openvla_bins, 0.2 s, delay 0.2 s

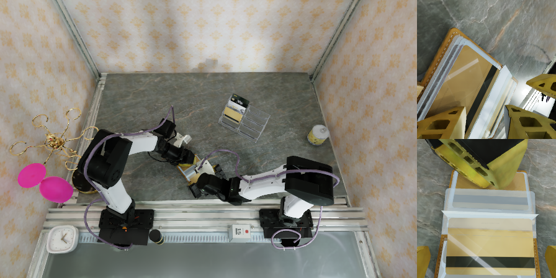R -28 155 976, -47 -16 87, 78 -54 32, 92. L -69 104 1005, 71 47 53, 67 -23 -70, 27. Camera 960, 2 -49 -87

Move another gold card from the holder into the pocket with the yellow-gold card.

128 128 128 128 128 128 255 128 128 128 128 128 128 77
